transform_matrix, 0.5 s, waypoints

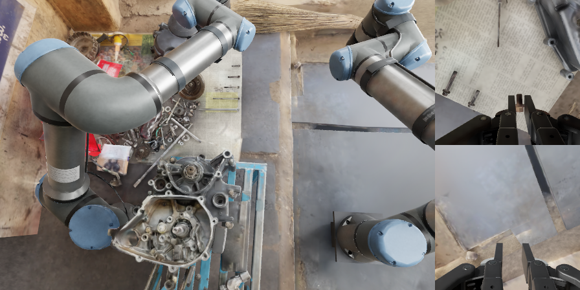R 559 -335 122, 0 0 -100, -89 45 0, 22. L 670 94 106, 1 0 -100, 87 49 1, 11. Camera 44 44 989, 25 4 -97, 5 -100 -3
right matrix: -0.446 -0.895 -0.001 0.559 -0.895 0.446 0.000 -0.335 0.001 0.001 -1.000 0.122; gripper: 0.022
left matrix: -0.485 0.874 0.007 0.670 0.874 0.485 0.002 0.094 -0.002 0.007 -1.000 0.106; gripper: 0.011

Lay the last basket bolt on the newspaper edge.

right matrix: -0.450 -0.893 -0.001 0.559 -0.893 0.450 0.001 -0.335 0.000 0.001 -1.000 0.122
left matrix: -0.099 0.995 0.000 0.669 0.995 0.099 0.002 0.020 0.002 0.000 -1.000 0.038; gripper: 0.000
